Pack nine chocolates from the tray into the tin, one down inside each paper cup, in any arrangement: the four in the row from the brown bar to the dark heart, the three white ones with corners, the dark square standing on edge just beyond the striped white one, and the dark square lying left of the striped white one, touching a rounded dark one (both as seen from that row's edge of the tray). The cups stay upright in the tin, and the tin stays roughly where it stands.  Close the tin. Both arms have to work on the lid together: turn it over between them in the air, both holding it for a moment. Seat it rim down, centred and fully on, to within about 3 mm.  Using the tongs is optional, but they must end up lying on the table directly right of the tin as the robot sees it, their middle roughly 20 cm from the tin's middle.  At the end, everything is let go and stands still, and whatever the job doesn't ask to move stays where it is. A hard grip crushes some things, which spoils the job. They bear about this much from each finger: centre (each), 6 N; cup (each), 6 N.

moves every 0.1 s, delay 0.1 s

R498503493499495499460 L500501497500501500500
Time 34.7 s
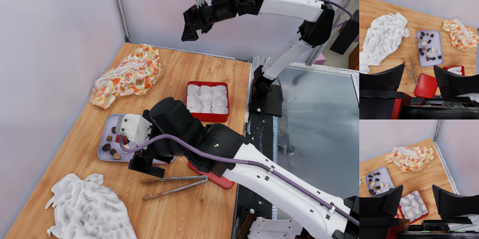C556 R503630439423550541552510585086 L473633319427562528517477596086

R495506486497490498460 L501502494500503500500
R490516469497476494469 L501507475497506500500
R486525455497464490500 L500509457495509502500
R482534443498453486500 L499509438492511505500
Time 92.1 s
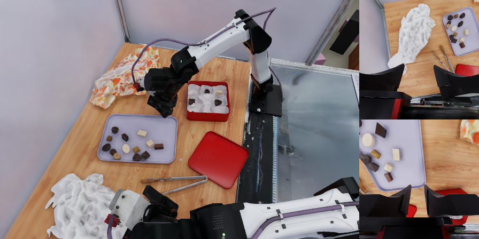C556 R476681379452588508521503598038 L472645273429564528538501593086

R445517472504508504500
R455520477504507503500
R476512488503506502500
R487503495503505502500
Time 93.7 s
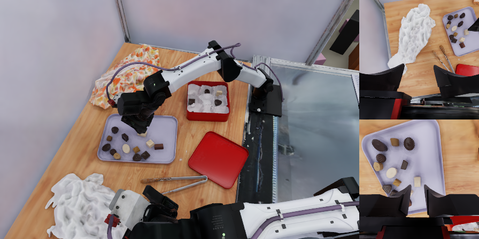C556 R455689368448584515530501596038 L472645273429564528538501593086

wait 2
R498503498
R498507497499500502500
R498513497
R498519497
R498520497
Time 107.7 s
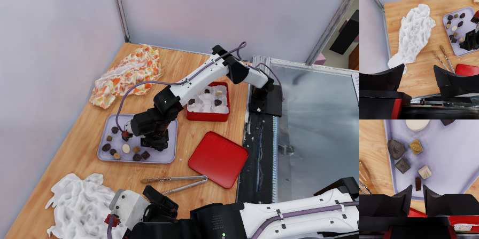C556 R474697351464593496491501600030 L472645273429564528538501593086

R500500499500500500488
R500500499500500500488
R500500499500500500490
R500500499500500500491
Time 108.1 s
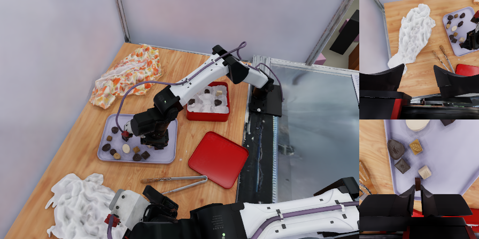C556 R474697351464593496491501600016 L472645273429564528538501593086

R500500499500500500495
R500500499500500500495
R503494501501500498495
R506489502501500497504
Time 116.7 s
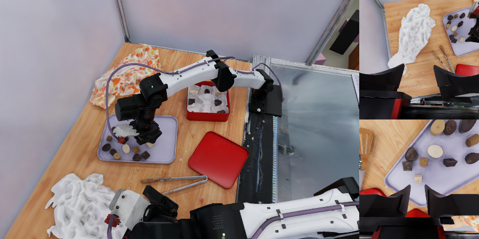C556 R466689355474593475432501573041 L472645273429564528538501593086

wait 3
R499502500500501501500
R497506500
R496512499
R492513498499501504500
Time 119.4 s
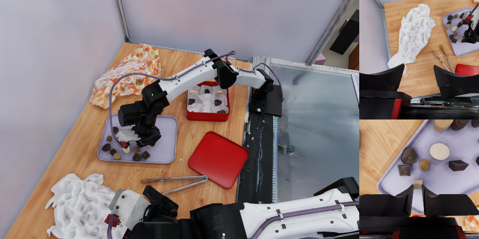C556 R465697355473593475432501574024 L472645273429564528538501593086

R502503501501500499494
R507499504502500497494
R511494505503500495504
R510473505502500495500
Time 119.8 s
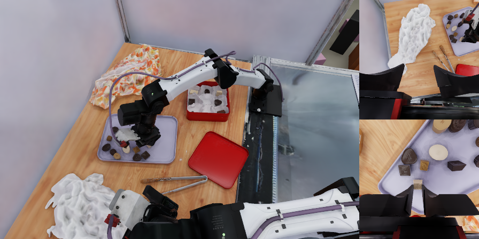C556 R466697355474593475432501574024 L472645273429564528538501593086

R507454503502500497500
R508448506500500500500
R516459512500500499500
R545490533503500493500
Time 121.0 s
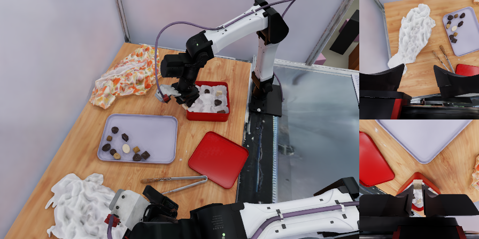C556 R505675388475595479437501578024 L472645273429564528538501593086

R558505546498495503500
R545513535499494503500
R534521526499493502500
R520534512499493500500
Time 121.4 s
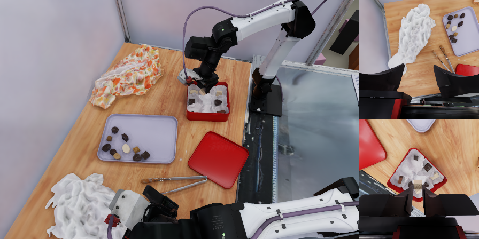C556 R522674404470593479439499579024 L472645273429564528538501593086

R510543503499493499500
R503538498499494499500
R500530496499494499500
R499521496498495499500
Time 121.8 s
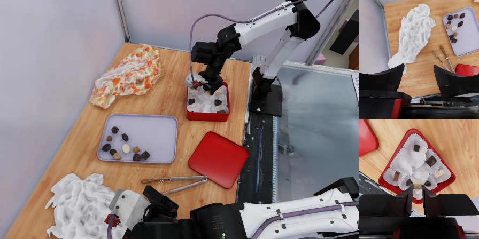C556 R526683407472594479437499578024 L472645273429564528538501593086

R501517496498495499500
R503515496498496498500
R504514496499496497500
R504514496499496497500
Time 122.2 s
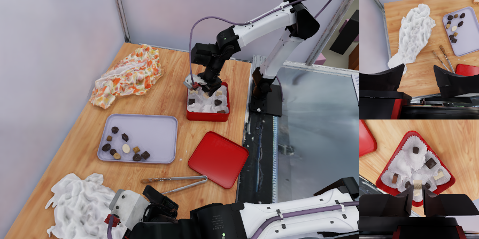C556 R525684407471593478436498577024 L472645273429564528538501593086

R504514496499496497500
R504512497499497497500
R503508497499498498500
R501503498
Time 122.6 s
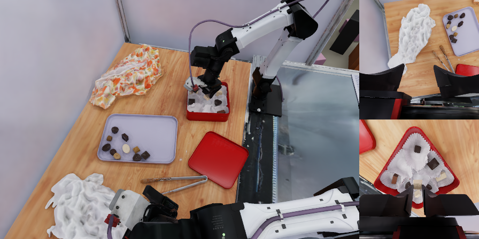C556 R526687407474594477435500576024 L472645273429564528538501593086

hold
hold
hold
R500503500
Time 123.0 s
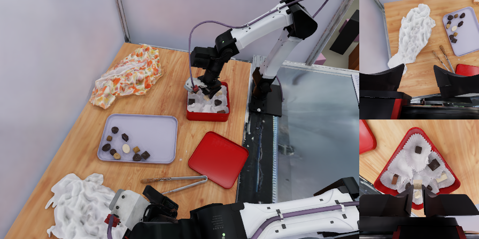C556 R526687406474593476434500575024 L472645273429564528538501593086

R498505500500500501500
R497511499
R496515499
R496517499
R496516499
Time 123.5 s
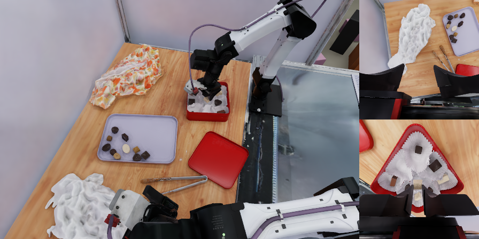C556 R526691406474594476434501575024 L472645273429564528538501593086

R497511499
R497507499500500501500
R497503499
R497501499
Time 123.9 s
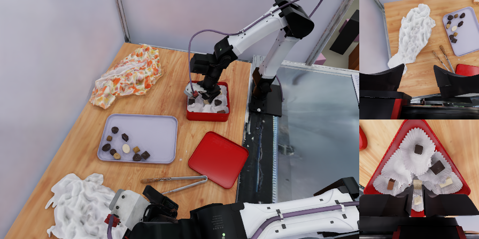C556 R526695406474594476434501575024 L472645273429564528538501593086

hold
hold
R500500499500500500514
R500500500500500499507
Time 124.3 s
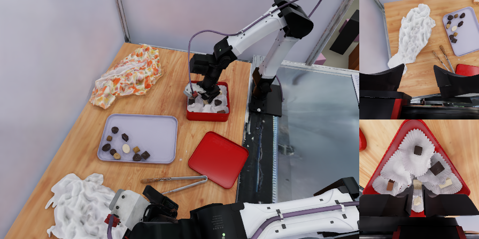C556 R526695406474594476434500575025 L472645273429564528538501593086

R503496500500500498505
R506492500
R506474500500500497500
R506457500500500497500
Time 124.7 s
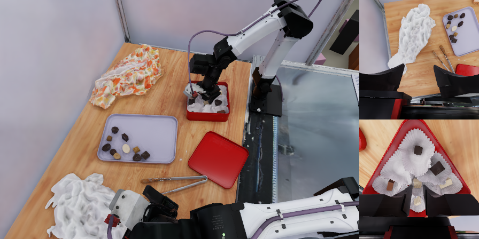C556 R526695406475594476434501575031 L472645273429564528538501593086

R498445497500500500500
R492441495500501503500
R480459479499500503507
R469476465498501503507
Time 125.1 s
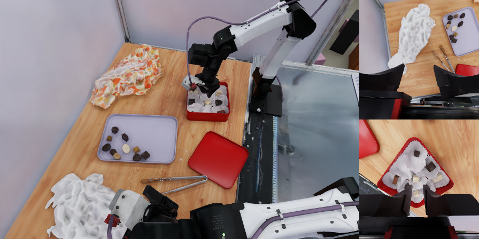C556 R523682405472593476433499574032 L472645273429564528538501593086

R456489451497502503506
R446496445497504503500
R436494443496505506500
R430490441495506508500
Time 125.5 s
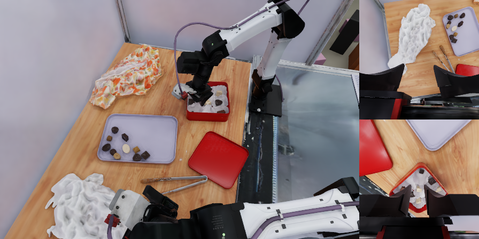C556 R512681390475593472430502571038 L472645273429564528538501593086

R429489441495506509500
R430489441495506508500
R432490440495505508500
R433491440496505508500
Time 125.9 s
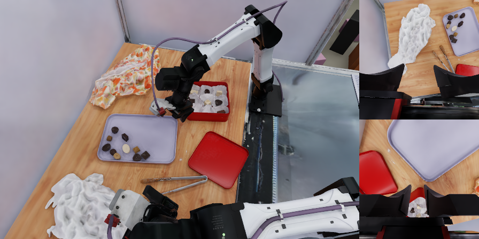C556 R492681371470590468430502571038 L472645273429564528538501593086

R435499441496505507500
R437506443496505506500
R449514453497505504500
R459519462498504503500
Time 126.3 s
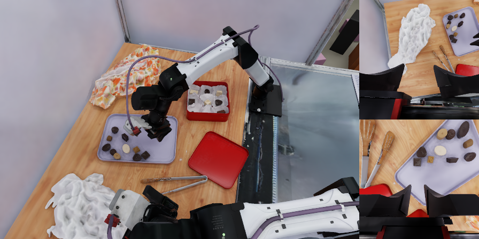C556 R471684350463585463430501571038 L472645273429564528538501593086

R477512478499504502500
R486502488500504502500
R494493497500504501500
R494487498500504502500
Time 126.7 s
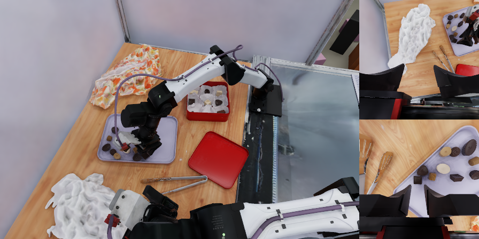C556 R464691343463585462430502572038 L472645273429564528538501593086

R495488499500504502500
R497492501501503501500
R498494501501503501500
R498494501501503501500
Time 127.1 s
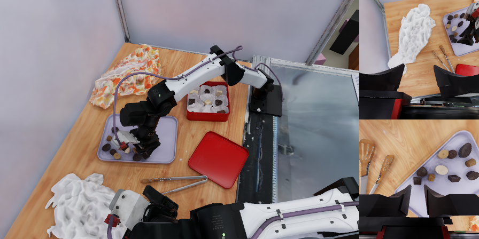C556 R463690342462584461431502572038 L472645273429564528538501593086

R498494500500503501500
R499495500
R499496499
R500497499
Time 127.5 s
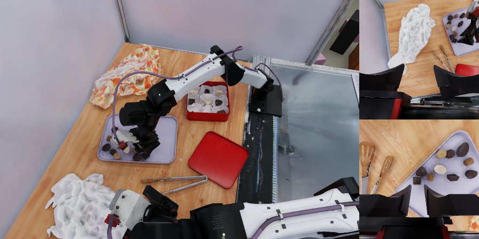C556 R462689342461584463432501574038 L472645273429564528538501593086

R500497499
R500498499
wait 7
R499501499
R499504498500498501500
R499509498
R499513497
R499518498
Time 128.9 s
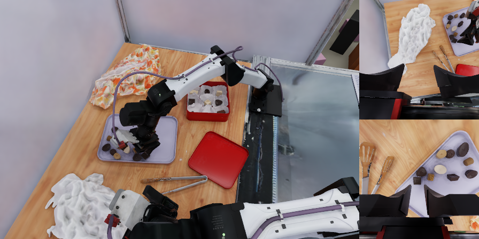C556 R462689342460584463433501574038 L472645273429564528538501593086

R500522499
R500523500
R499522500
R498517499
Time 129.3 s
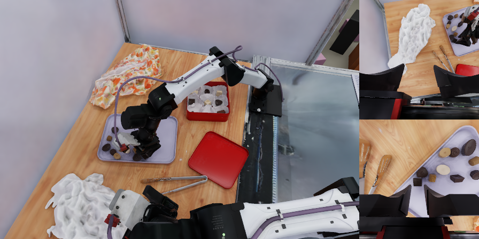C556 R463693342461584463433501574038 L472645273429564528538501593086

R498514499
R498510499
R499509500
R499508500
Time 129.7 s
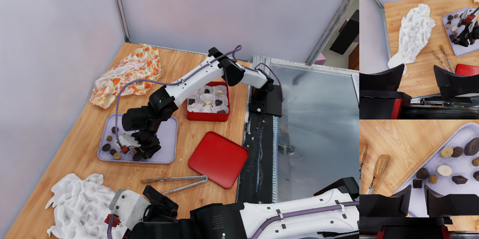C556 R463695342460584463433501574038 L472645273429564528538501593086

R500508500
R500508500
R501507501
R499503500
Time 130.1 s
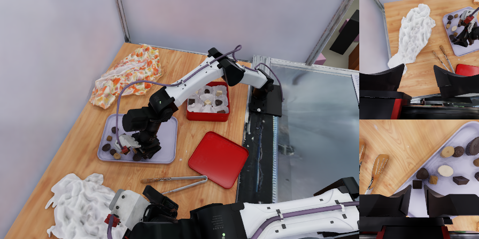C556 R463697342460584462433501574038 L472645273429564528538501593086

R499502500
R499500500500499500494
R500500500500500500494
R500501500500500499488
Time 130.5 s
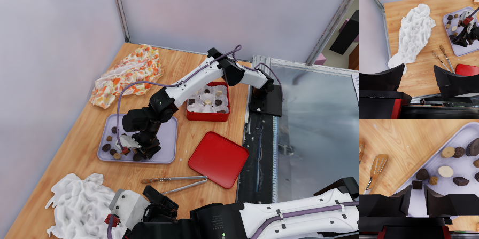C556 R462697342460584462432500573035 L472645273429564528538501593086

R500501500500500499488
R500501500500500499488
R500500500500500499488
R500500500500500499494
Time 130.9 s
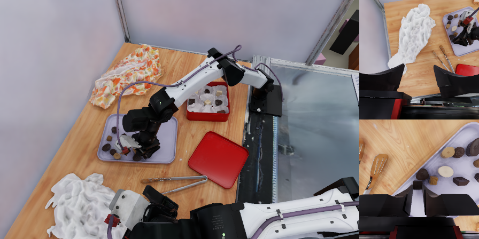C556 R462697342460584462432500573027 L472645273429564528538501593086

R500500500500500499494
R503495502501500498494
R507490503502500497504
R508469504502500497500
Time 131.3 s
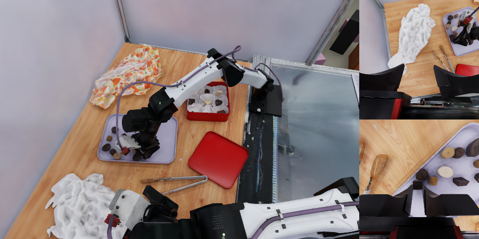C556 R462697342460584463432500573027 L472645273429564528538501593086

R508450503501500497500
R511437506500497499500
R517435510500495499500
R542460528503488496500
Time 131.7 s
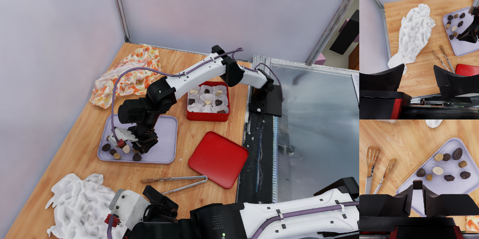C556 R462684342460583462431500572027 L472645273429564528538501593086

R559468542504482496500
R573470554504477497500
R569467556501475501500
R565475556501473503500
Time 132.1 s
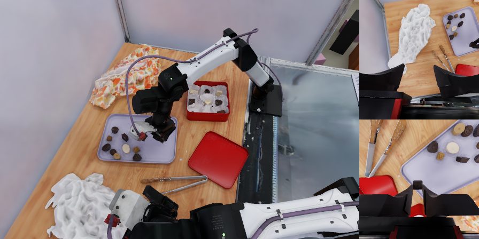C556 R482680354476590463420504560027 L472645273429564528538501593086

R567486556502472502500
R570492555503471501500
R572494555504471500500
R573494555505471500500
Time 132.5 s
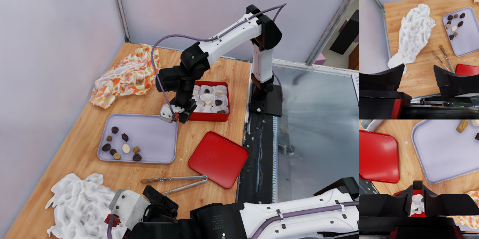C556 R502676372486591462408502539027 L472645273429564528538501593086

R574495555505471500500
R562503545504475500500
R550511536503479500500
R532524521502486499500
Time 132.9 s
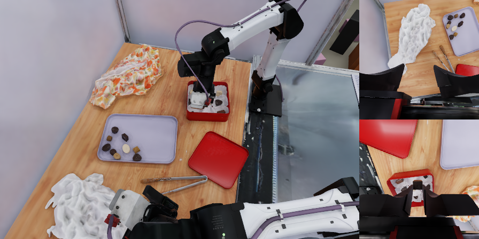C556 R520675388492593464401498516027 L472645273429564528538501593086

R521535511500491498500
R513531505499495499500
R507523503498498500500
R504513501
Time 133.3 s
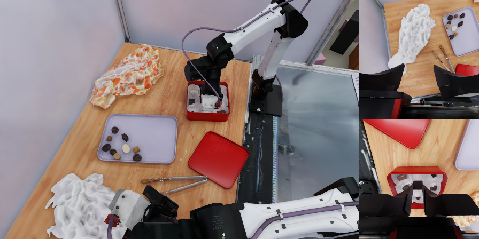C556 R526683392498594466400500506027 L472645273429564528538501593086

R504508501
R505506501
R507506502
R508506502499501497500
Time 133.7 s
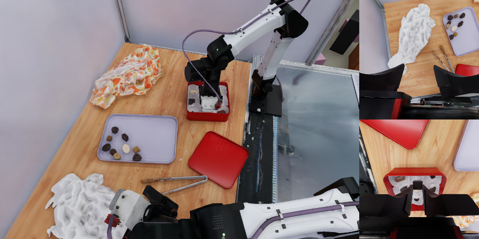C556 R525685392496594466400498506027 L472645273429564528538501593086

R508505502499501497500
R505502501
R503500500
hold
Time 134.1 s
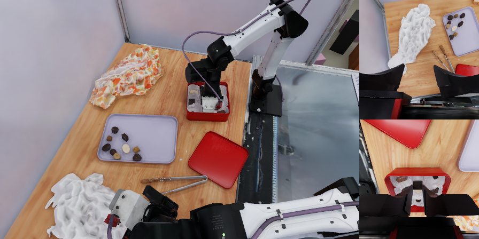C556 R527686392498594465400500506027 L472645273429564528538501593086

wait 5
R499501500
R498504500500500501500
R497510500
R496515499
R495517499
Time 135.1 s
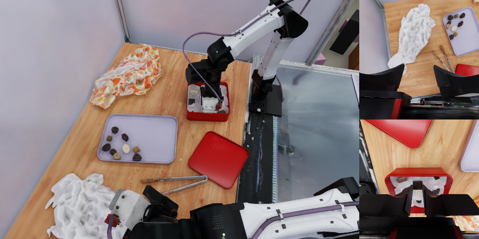C556 R527688392499594465400501506027 L472645273429564528538501593086

R493518499
R494516499
R495513499501500500500
R495509499
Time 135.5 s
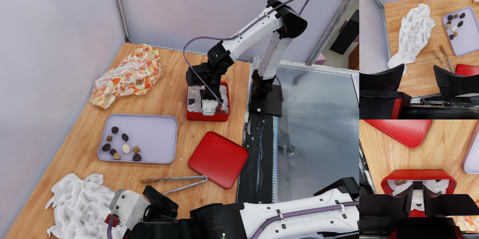C556 R527691392498593464400500506027 L472645273429564528538501593086

R496507500
R497506500
R498506500
R499506500501500498514
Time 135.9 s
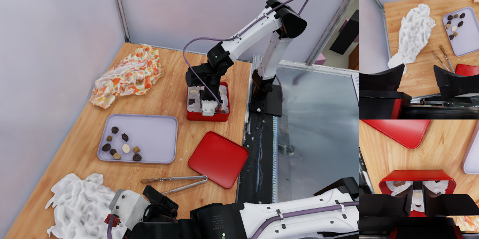C556 R527692392497593464400499507027 L472645273429564528538501593086

R499506501501500498507
R501500502501500498505
R504493502501500497500
R504473502
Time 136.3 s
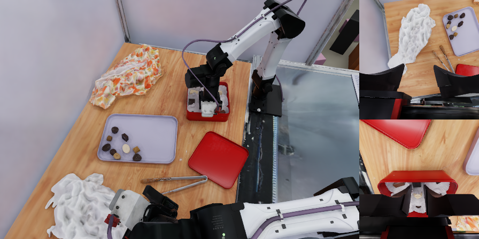C556 R527693392498593464400501506034 L472645273429564528538501593086

R502455502
R493448493500502502500
R489449485499505505500
R485467460497515505494
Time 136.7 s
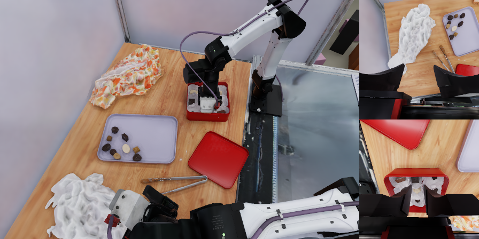C556 R524684391498593464400501507034 L472645273429564528538501593086

R481481439495523504494
R475498421494531503489
R466511413492538504493
R466520422493538504495
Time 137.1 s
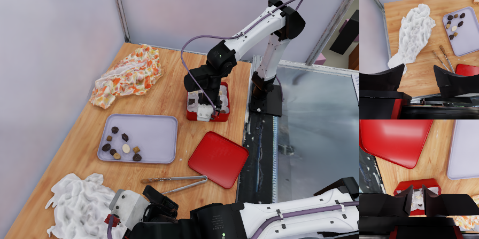C556 R523682374493593463402500521025 L472645273429564528538501593086

R468521431492536505500
R473511453493528506500
R477501469494520506500
R480492482495513506500
